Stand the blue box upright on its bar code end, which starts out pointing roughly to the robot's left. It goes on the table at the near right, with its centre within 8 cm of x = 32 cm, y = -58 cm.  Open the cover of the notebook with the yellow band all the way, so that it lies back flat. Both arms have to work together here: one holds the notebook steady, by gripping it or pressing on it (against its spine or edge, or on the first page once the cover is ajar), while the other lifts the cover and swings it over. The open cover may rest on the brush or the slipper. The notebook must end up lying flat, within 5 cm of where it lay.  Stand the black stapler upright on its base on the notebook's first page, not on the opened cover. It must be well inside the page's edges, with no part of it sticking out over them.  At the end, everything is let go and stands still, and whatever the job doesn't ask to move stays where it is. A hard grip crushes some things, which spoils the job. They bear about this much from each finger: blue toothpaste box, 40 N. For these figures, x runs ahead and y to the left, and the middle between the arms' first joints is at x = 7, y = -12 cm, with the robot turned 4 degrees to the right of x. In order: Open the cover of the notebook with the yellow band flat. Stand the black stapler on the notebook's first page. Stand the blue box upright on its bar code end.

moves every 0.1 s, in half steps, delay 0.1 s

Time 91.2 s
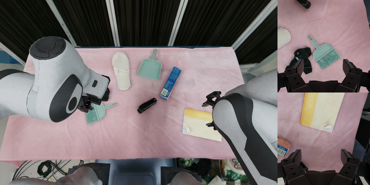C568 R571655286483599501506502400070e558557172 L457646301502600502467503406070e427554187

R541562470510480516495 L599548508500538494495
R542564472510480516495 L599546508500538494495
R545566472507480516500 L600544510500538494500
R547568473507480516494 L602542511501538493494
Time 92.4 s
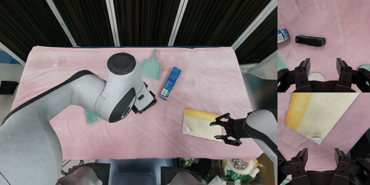C568 R588679273456590506530521407047e569554183 L498661305509599506422511438047e433548211

R549566481503480514495 L608544514499538493494
R551568480503478514495 L609544515499538496494
R552568479503478514500 L609544515499538496500
R541552481499482507500 L609544515500538494495
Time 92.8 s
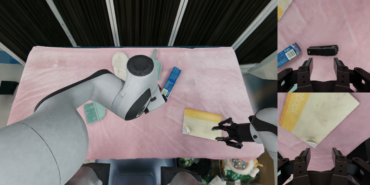C568 R593687271447585507534529411040e574552196 L512665306512599505412513454039e439549221

R530534484494486503500 L608546517500538494495
R516516490494490500500 L605546517501538496500
R504506496496492501500 L606546518501538496494
R500502497499494504500 L606546518501540496494
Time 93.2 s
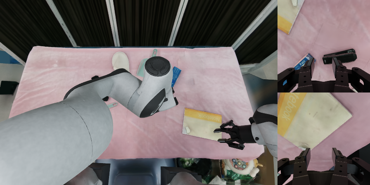C568 R598692269447585504539528412040e575550209 L526670307515599504406516471033e446551230

R497500497499496504500 L605546519503540497500
L605548519503540497494
L606548521503540497494
L606548521503540497500
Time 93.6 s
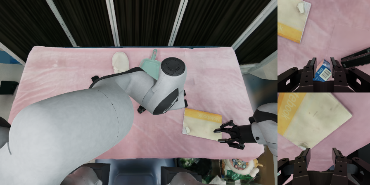C568 R598692269445584502540529413040e575550211 L540674308518598502402518489024e453555240

L608548519504540496495
L608548519504540496495
L608550519504538496500
L608550519504538496494
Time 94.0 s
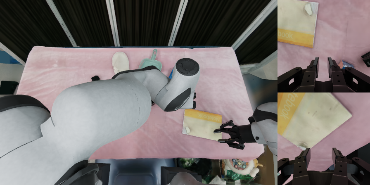C568 R598692269445584502540528413040e575550212 L554679310520598500402520508017e460560248

L609550521504540496494
L610548519503540497500
L609548518503540497494
L608548517501540499494
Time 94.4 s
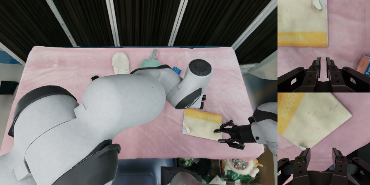C568 R598692269445584502540528413040e575550212 L568684312522597499406522527010e467568255

L600548515501538499500
L576540514500528500500
L565536514501524501495
L555532513500522503495
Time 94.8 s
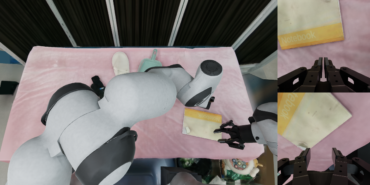C568 R598692269445584502540528413040e575550212 L581689313524597498412523542004e474577261

L551526508500522503500
L547524507500520503500
L540524506500516503500
L534522506499514501500
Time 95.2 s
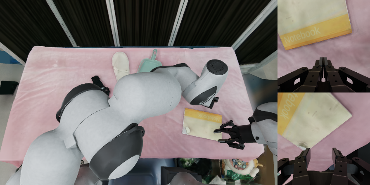C568 R598692269445584502540528413040e575550212 L587691314524597497416523549001e478582264

L530522504499514501499
L527520504500512503499
L525520503500512503499
L524520501499512504499
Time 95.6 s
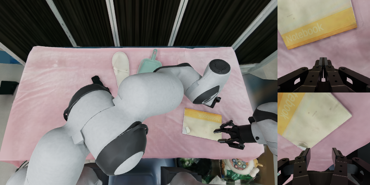C568 R598692269445584502540528413040e575550212 L591692315525597496419523553001e480586265

L520518500499510504499
L514516500499508504499
L508514500499506504499
L506512500
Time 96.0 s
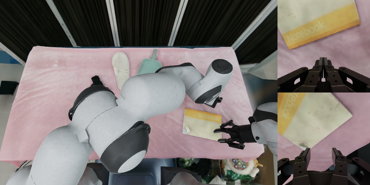C568 R598692269445584502540528413040e575550212 L593693315525597495420523555001e481588265

L504512499
L504512499
L504510499
L504508499
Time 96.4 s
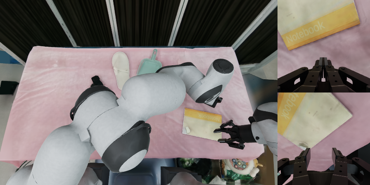C568 R598692269445584502540528413040e575550212 L593694315523597495420522556001e482589266

L503504500
hold
hold
hold
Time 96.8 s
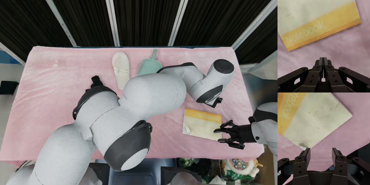C568 R598692269445584502540528413040e575550212 L594695315523597494421522557001e482590266

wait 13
R501522493 L497520492
R504542487 L499540484
R506560483 L500558483
R511572480496494496500 L506564486
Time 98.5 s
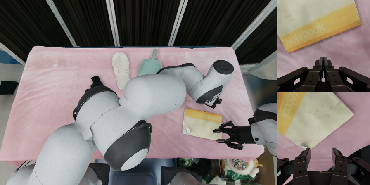C568 R597693269443582505537531412040e574551215 L593696314522597493421522557001e483591266

R517564480493490493500 L508554494503498494499
R518558484491488492500 L510548501503496494499
R516550493493488493500 L509542506504496496499
R514540500496490496500 L509536508504496496499
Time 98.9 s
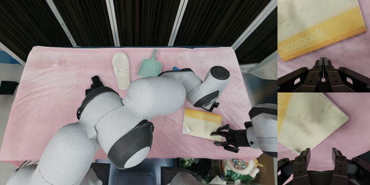C568 R597701266444582505536530412040e570552231 L593703311521597492421522558001e484593267

R514534500497490497500 L510532510504496496499
R514530500499492499500 L509530511504496496499
R513526501499494499500 L510528513504496496499
R510522501500494500500 L510524513506496494499
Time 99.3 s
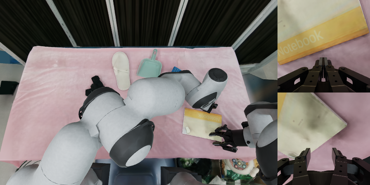C568 R597705266445583503538528412040e568555239 L593707311521597492421522558001e484595268

R510520501500494500500 L510522513506496494499
R508518503500494500500 L511522511506496497499
R508518503500494500500 L509522511506496497499
R507518504500494500500 L510522510506496497499
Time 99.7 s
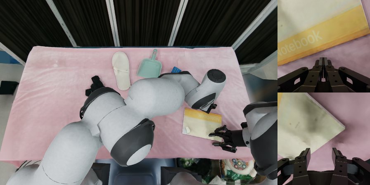C568 R598707266445584503538528412040e568556242 L593709311522597492421522558001e484596268

R507516504501494501500 L511518511504496496499
R507514504501492501500 L511516511504496496499
R507510504501492501500 L511514514504496496499
R507510504500494500500 L511512514504496496499
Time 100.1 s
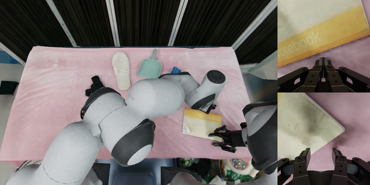C568 R598708266445584503538528412040e568557244 L593710311521597492421522558001e485597268

R506508506 L511512514504496496499
R506508506 L511510511504496496499
R506508503 L510508507
R504506501 L507504504
